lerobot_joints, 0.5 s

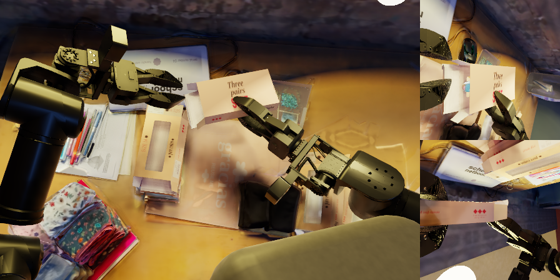R joints -37 -50 77 -110 39 9 -13, 464 27 197, 62 78 -8, 9 3 100, 34. L joints -23 39 -12 -100 10 37 -75, 488 164 202, 16 -81 -56, -96 -26 9, 29. Camera 152 75 869, 31 2 -95, 5 -100 0
{"right_j1.pos": -37.1, "right_j2.pos": -49.9, "right_j3.pos": 76.6, "right_j4.pos": -109.8, "right_j5.pos": 39.4, "right_j6.pos": 9.2, "right_j7.pos": -12.8, "right_grip.pos": 36, "left_j1.pos": -22.6, "left_j2.pos": 39.4, "left_j3.pos": -11.8, "left_j4.pos": -100.0, "left_j5.pos": 9.6, "left_j6.pos": 37.1, "left_j7.pos": -75.5, "left_grip.pos": 32}

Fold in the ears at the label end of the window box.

{"right_j1.pos": -37.1, "right_j2.pos": -49.9, "right_j3.pos": 76.6, "right_j4.pos": -109.8, "right_j5.pos": 39.4, "right_j6.pos": 9.2, "right_j7.pos": -12.8, "right_grip.pos": 34, "left_j1.pos": -23.2, "left_j2.pos": 37.9, "left_j3.pos": -13.6, "left_j4.pos": -101.8, "left_j5.pos": 8.9, "left_j6.pos": 40.0, "left_j7.pos": -73.8, "left_grip.pos": 33}
